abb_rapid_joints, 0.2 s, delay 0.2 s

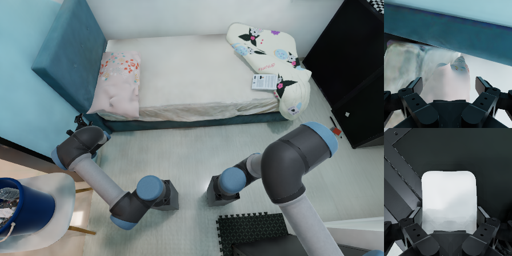R joints -334 -83 99 -118 -84 -27, -455 -594 417, -15 -19 -97, -80 60 0, 85. L joints -135 -12 74 -222 -130 -92, 593 757 97, 96 6 -26, 24 27 93, 85. Camera -149 -3 1231, 46 -3 -89, -8 -100 -1
T_ROB_R: MoveAbsJ [-334.5,-83.2,98.8,-118.3,-83.5,-26.9], vmax, fine, tool0;
T_ROB_R: g_MoveTo 84.6;
T_ROB_L: MoveAbsJ [-135.1,-12.3,74.1,-221.9,-130.0,-92.1], vmax, fine, tool0;
T_ROB_L: g_MoveTo 84.8;

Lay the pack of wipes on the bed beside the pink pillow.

T_ROB_R: MoveAbsJ [-334.5,-83.3,99.0,-118.5,-83.5,-26.9], vmax, fine, tool0;
T_ROB_R: g_MoveTo 30.6;
T_ROB_L: g_MoveTo 85.0;
